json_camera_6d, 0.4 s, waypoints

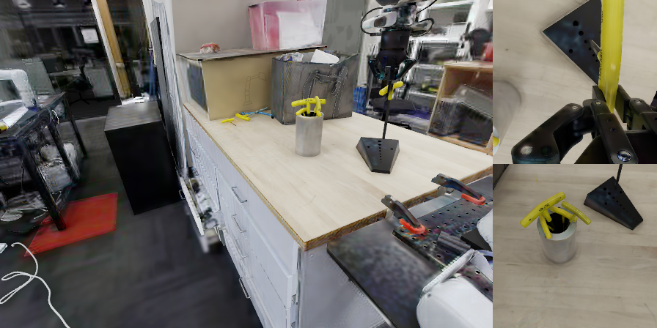R 450 -244 793, 9 89 45, 61 31 -73, 17. Camera 448, -7 -88 -47
{"arm": {"position": [0.450, -0.244, 0.793], "rotation": [0.784, -0.343, 0.517, 0.614, 0.311, -0.725], "gripper": 0.017}}

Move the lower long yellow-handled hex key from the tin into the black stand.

{"arm": {"position": [0.455, -0.236, 0.811], "rotation": [0.776, -0.349, 0.525, 0.626, 0.323, -0.710], "gripper": 0.000}}
